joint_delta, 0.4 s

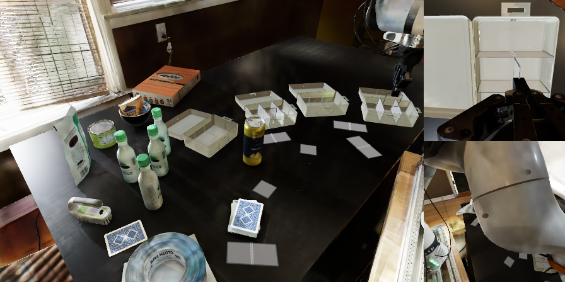R joints -27 43 -43 -115 45 141 -116, 192 -559 101, -3 -2 -100, -31 95 -1, 1. Camera 195 495 546, 49 -63 -60, -80 -60 -3

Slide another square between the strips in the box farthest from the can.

R489514515505512511494499
